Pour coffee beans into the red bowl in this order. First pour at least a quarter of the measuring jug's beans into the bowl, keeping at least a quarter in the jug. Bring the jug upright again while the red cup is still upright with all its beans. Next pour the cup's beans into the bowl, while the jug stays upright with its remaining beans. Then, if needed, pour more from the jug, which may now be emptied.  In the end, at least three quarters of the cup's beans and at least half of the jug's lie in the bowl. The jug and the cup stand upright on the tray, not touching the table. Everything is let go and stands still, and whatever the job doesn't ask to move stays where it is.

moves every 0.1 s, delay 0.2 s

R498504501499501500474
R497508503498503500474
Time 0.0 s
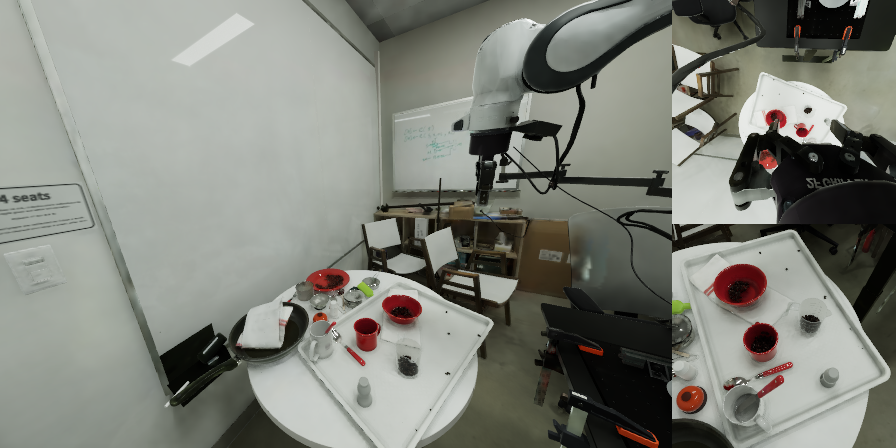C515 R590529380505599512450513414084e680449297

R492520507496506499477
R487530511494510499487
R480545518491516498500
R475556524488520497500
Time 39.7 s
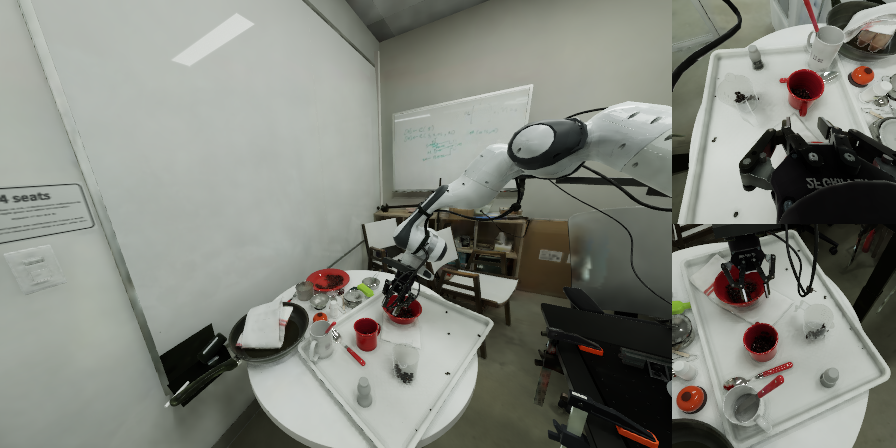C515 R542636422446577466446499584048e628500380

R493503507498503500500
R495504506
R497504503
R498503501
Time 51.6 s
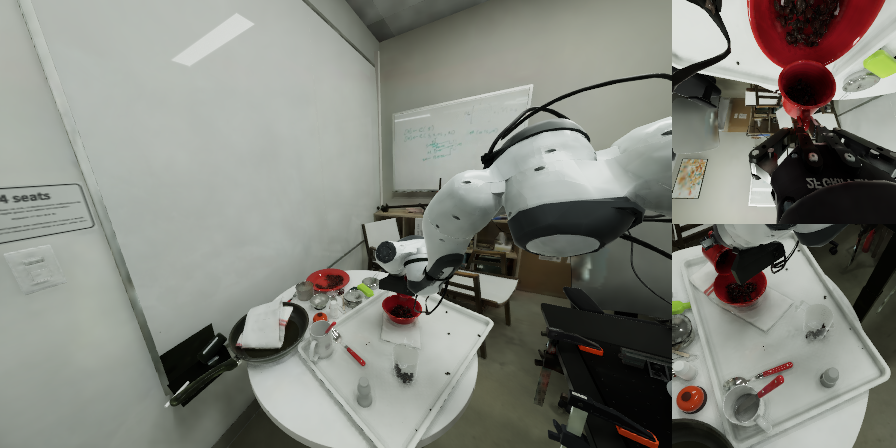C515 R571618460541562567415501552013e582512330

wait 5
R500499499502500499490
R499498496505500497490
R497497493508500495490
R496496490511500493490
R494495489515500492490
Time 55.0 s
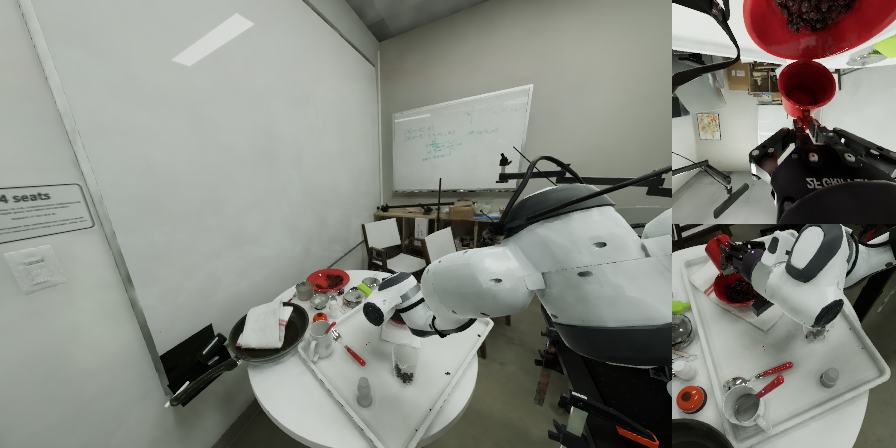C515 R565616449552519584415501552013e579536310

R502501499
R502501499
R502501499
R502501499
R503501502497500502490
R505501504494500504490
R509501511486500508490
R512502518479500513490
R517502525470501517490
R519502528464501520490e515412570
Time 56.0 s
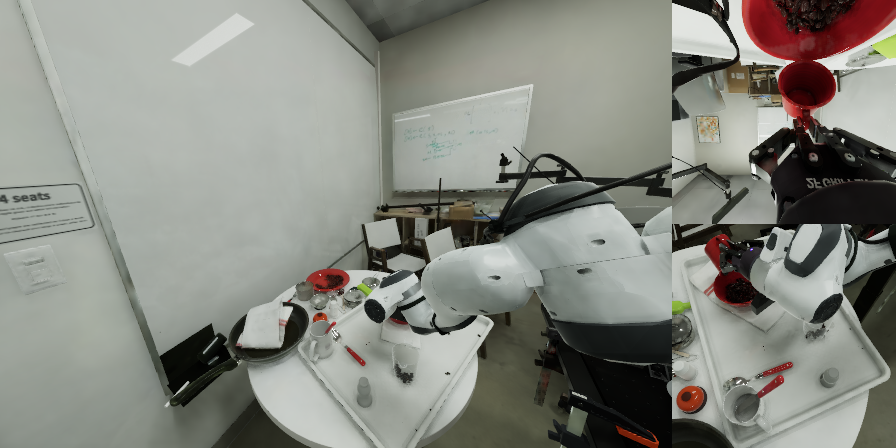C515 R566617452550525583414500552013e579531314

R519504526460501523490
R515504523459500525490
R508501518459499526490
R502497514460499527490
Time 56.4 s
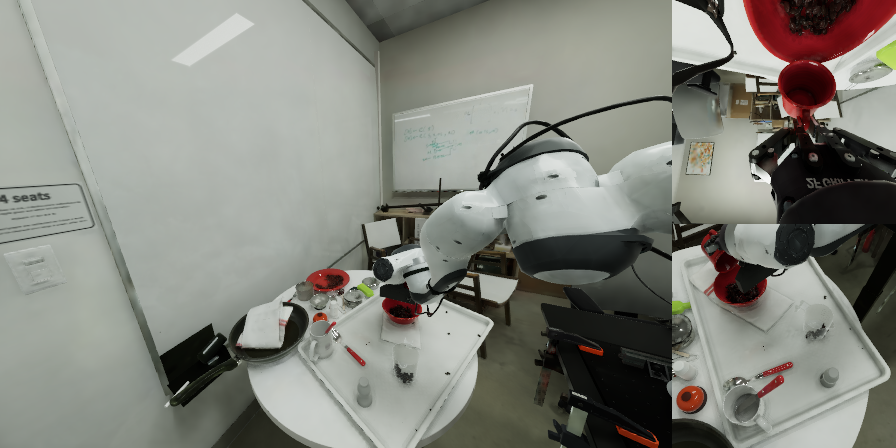C515 R574619462546553571415502553013e582517329

R489494502462500527490
R477491494465501527490
R463492477467505526490
R453497462469508525490
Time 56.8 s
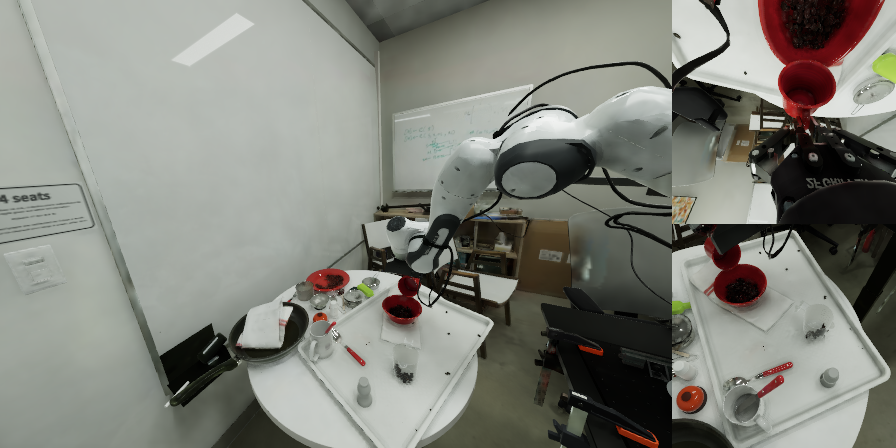C515 R579621467531585542417503556013e599498354

R445503451470510525490
R443508445471511525490
R443513444472512526490
R446516445473512527490
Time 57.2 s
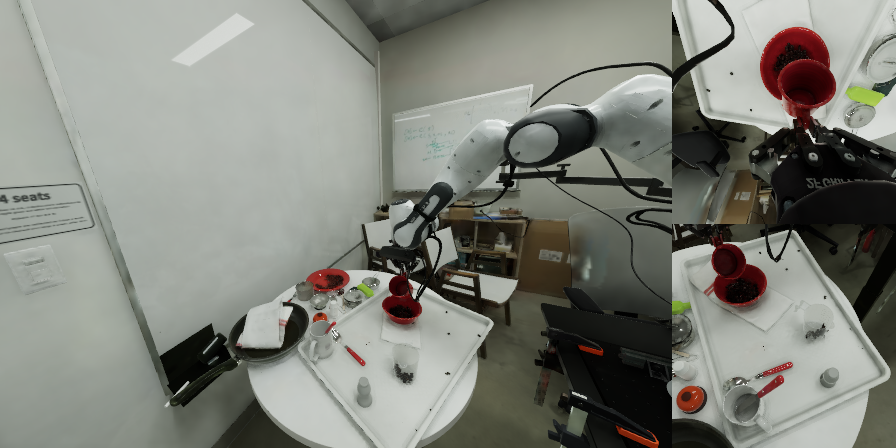C515 R568621457510599510424501564013e612491366

R446523446474513528490
R446530447475513529490
R447539447477513528490
R447545449480514528490
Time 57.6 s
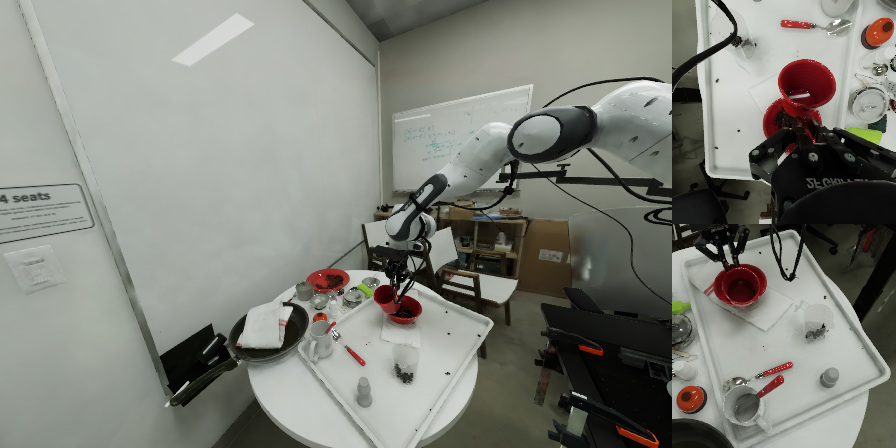C515 R549627436478595480434501575013e619495372

R454549460485513524490
R461550468488511520490
R474546483493508513490
R481540495496506509490
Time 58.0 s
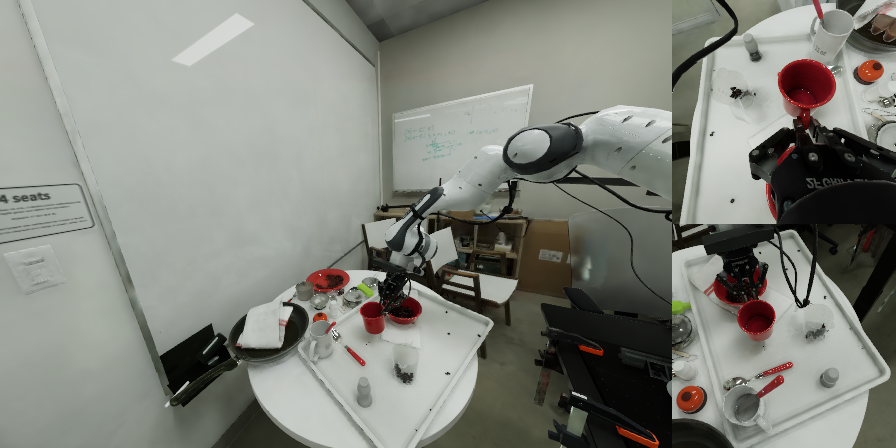C515 R537639422455583467442502582013e623504379

R487530504499504506490
R489521507500503505490
R491513508501503504490
R492508507501502503490
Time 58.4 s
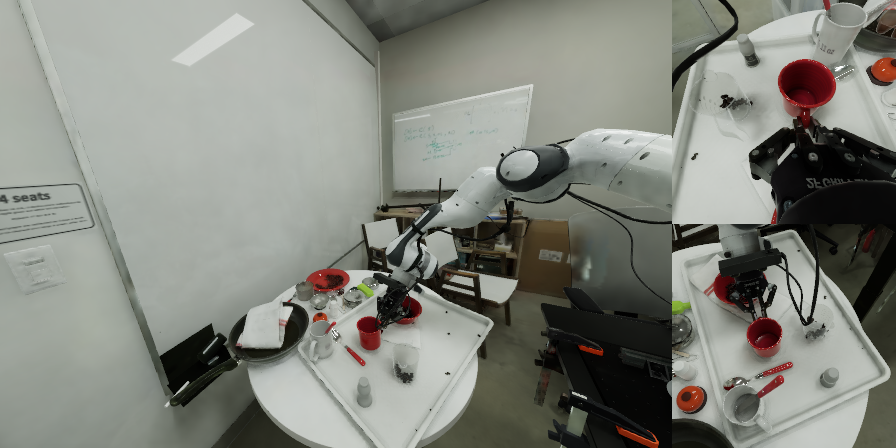C515 R533651417448577464445502584013e624515382

R493505506501502502490
R494504505501502502490
R495504504
R495504503
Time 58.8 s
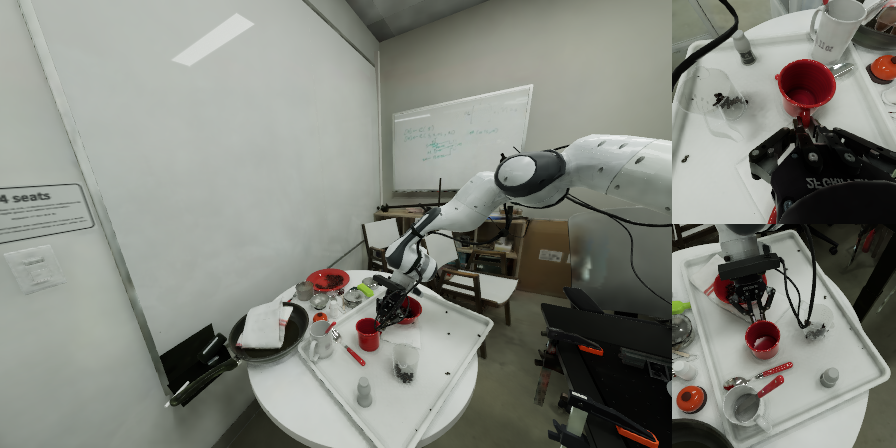C515 R533652418447577464446502584013e624518383

R495504503
R496504502
R497503502
R499501501
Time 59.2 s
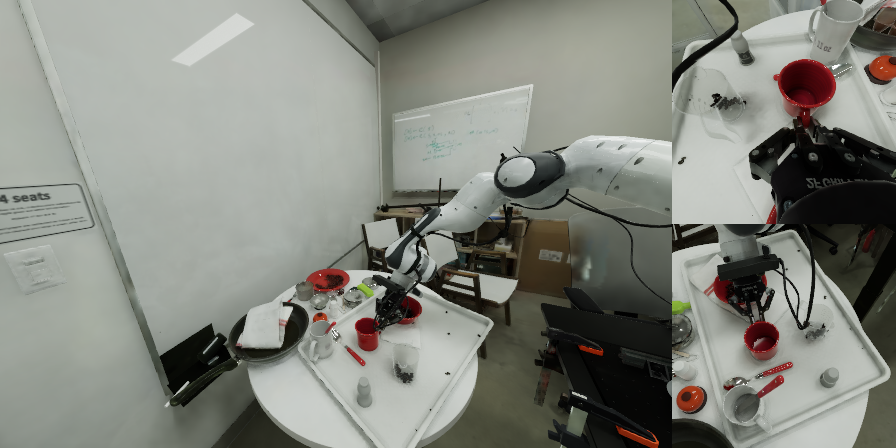C515 R532653419446577465446501584013e624518383

hold
hold
hold
hold
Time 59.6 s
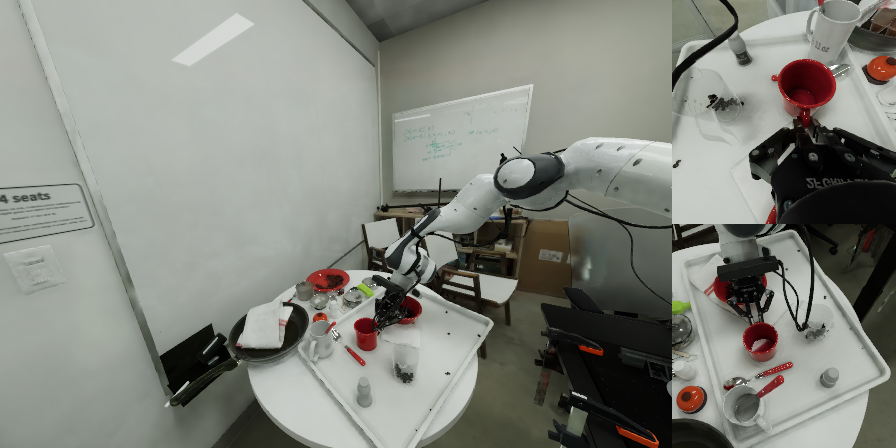C515 R531653419445576466447500585013e624519383

R501501500500500500535
R501501500500500500535
R501501500500500500534
R501500499500500500525
R500500499500500500517
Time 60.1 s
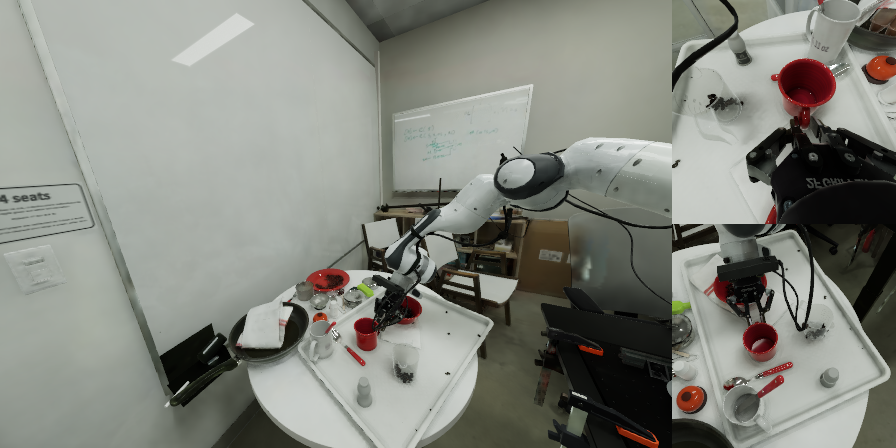C515 R531653419445576466447500585027e624519383

R500499499500500500508
hold
hold
hold
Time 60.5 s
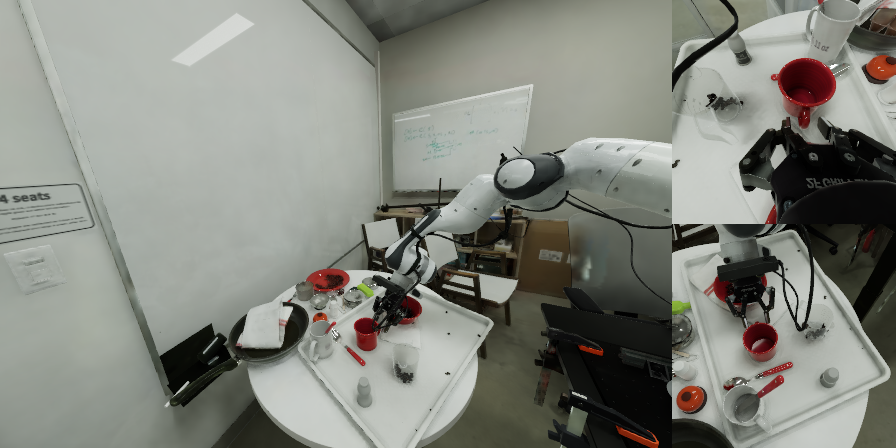C515 R531653419445576466447500585048e625519383

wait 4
R502496500
R504492501
R510479505
R515467507
R520449509502499495500
R524434507504499491500
R524427503506499485500
R525425498508499480500
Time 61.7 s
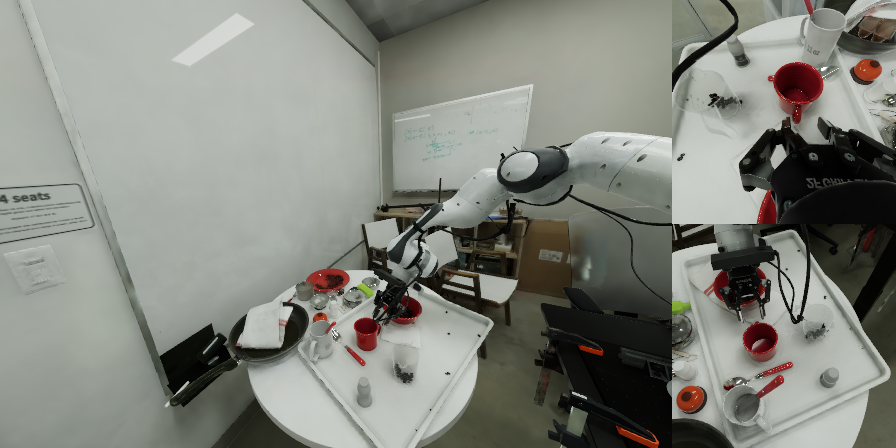C515 R533646424444577469448498586048e626513383

R523440494508499479500
R520454491506500481500
R518473490504500486500
R517487493501500490500
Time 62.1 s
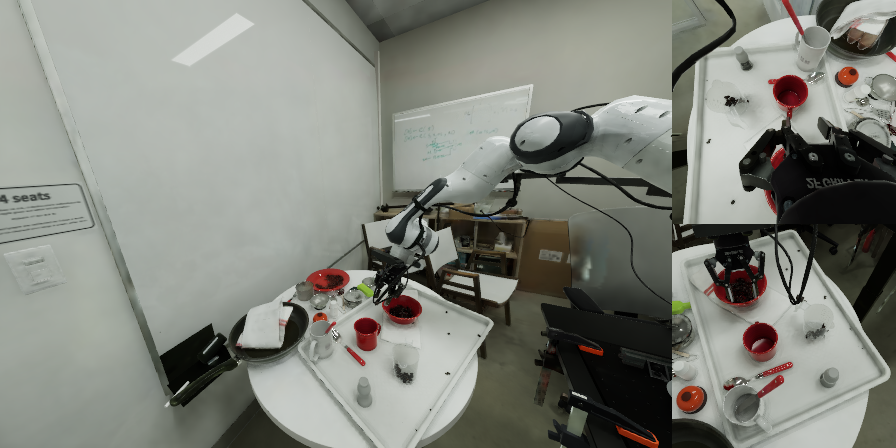C515 R536627427453585475448497585048e625496377

R517496496500500493500
R515498498500500494500
R512498498500500494500
R509496498500500495500
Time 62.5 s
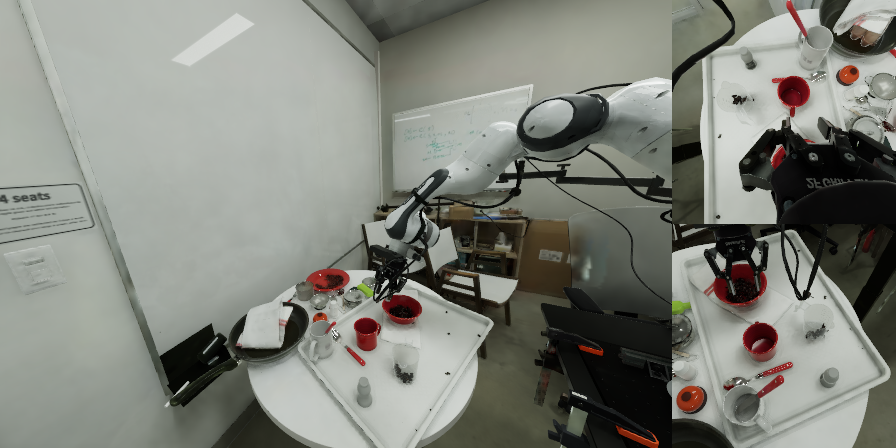C515 R538623425458588477448498585048e623489372

R506494497500500496500
R503494497
R502496497
R501498498
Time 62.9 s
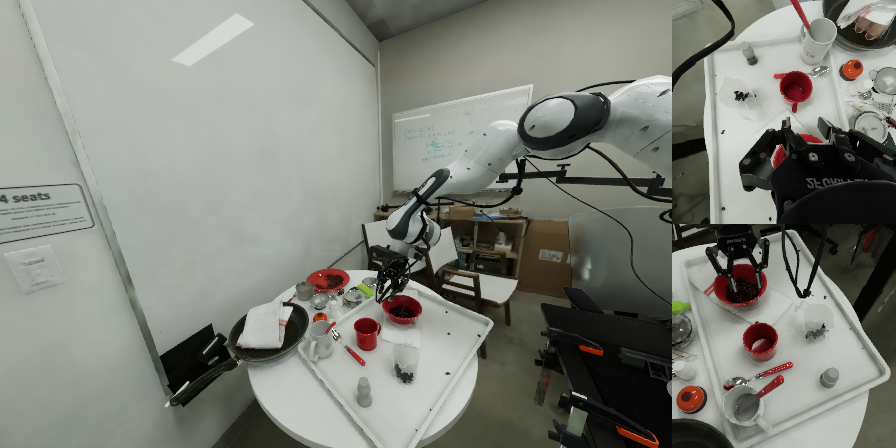C515 R540623425462589477448499585048e623489372

hold
R500502501
R500502501
R499502501
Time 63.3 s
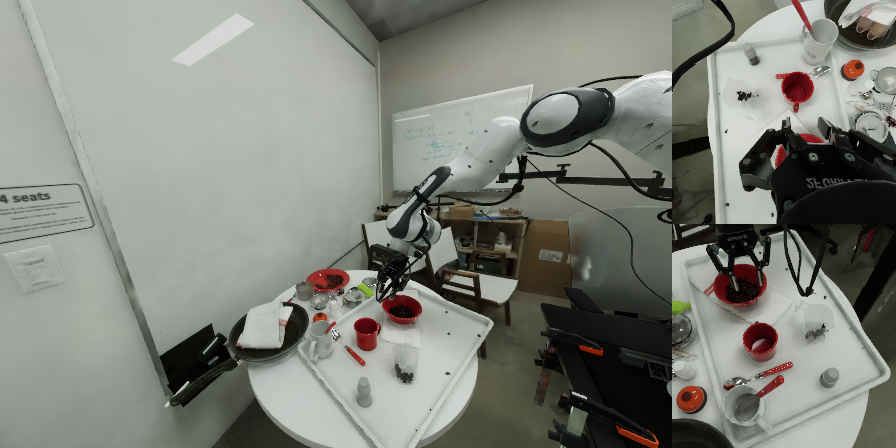C515 R540622424463590477448500585048e623487371

R498502501
R498502501
R498502501
R498502501
R498502501
R498501501
R498501501
R498501501
R498501501
R498501501
R498501501
R498500501
R498500502
R498500502
R498500501
